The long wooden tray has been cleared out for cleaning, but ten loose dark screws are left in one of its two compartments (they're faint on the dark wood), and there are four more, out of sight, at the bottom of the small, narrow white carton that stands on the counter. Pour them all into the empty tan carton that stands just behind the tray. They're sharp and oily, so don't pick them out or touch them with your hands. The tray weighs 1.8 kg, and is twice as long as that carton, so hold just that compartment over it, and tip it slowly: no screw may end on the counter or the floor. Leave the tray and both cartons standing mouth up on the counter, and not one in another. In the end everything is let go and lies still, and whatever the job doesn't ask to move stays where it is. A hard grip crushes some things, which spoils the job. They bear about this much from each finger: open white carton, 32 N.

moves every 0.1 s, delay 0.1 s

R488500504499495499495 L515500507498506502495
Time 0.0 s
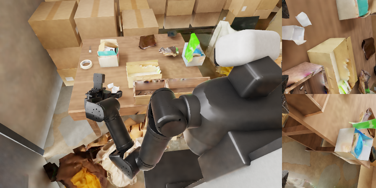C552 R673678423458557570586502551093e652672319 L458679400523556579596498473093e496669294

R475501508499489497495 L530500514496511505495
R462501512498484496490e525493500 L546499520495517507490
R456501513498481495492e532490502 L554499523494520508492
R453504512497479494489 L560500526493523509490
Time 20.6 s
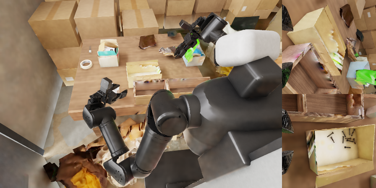C552 R559665461449586499498500600030e635621393 L469683405546538580584511447056e492665287

R502500501 L448551483507484487512
L458558493506486489509
R499501499 L478554506505491493513
L492550512502495496509
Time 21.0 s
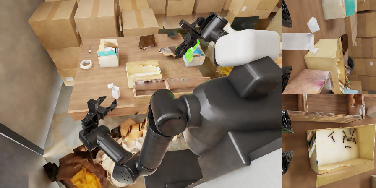C552 R559665461450587499498500600030e636620394 L449702400532523592594502467069e496668290

L500528511501499498506e492501516
L501510505e493498503
hold
L501502499
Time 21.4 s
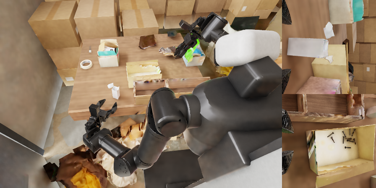C552 R559665461450586499498500600030e637620394 L448712403530520593595500469076e494669296

L501501499
hold
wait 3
L504503513
L509506525
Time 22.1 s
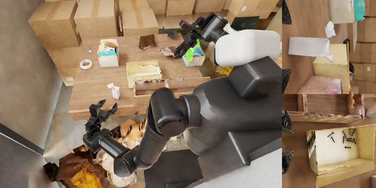C552 R559665461450586499498500600030e637620394 L449713403530521593595500469076e494669297

L513508535
L513508538
L513507536500501499494e494500522
L511506531500501500494e493499519
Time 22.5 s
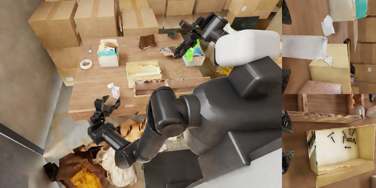C552 R559665461450586499498500600030e637620394 L453716416530520593595500469076e494670304

L506504517500501500487
L503502507500500500487
L500500501500500500487
L500500500500500500487
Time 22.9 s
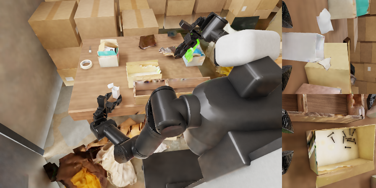C552 R559665461450586499498500600030e637620394 L455717422531520593595500469062e492669308

L500500500499500500487
L500500500499500500487
L500500500500500500487
L500502500500500500487
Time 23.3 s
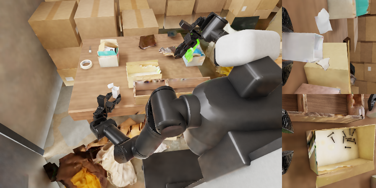C552 R559665461450586499498500600030e637620394 L455716422531520593595500468047e492669308

L500502500500500500487
L500501500499500500494
L500501500499500500494
L500501500500500500494
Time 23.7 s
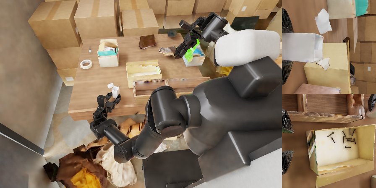C552 R559665461450586499498500600030e637620394 L455716422531520593595500468045e492669308

L500501500500500500504
hold
hold
hold
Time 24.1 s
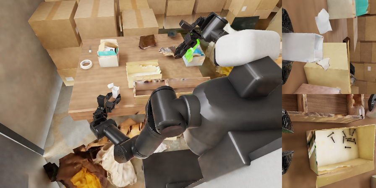C552 R559665461450586499498500600030e637620394 L455716422531520593595500468045e492669308

hold
L501484500
L502468501
L508448506503498500500
L512438511504497500500
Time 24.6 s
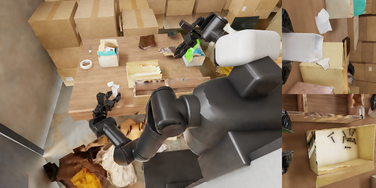C552 R559665461450586499498500600030e637620394 L456710423530522593595499469045e494670304

L523437518505496498500e510501480
L528437523506494497500e510501486
L541448529506494494500
L546453533507493491500
